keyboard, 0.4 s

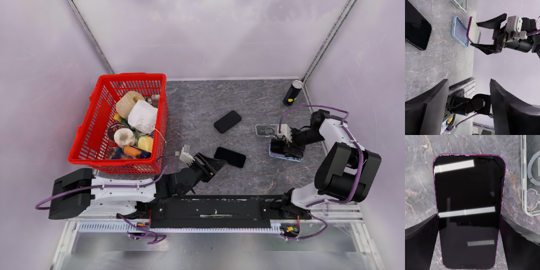R 360 778 368, -49 85 17, 18 -9 98, 72. L 49 687 256, 66 25 71, 31 -95 5, 48. Camera 851, -2 87 49, 100 3 0

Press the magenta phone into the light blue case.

R> d8 f9 w3 k1 e1 l1 x41 L> r2
